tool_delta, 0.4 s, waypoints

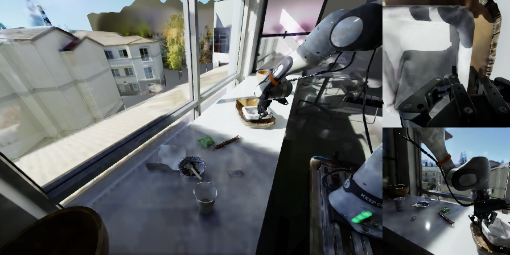R 463 533 880, 0 99 17, -2 17 -99, 25. Camera 615, -3 56 83, 100 6 0

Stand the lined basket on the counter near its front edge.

R500498486500500500476
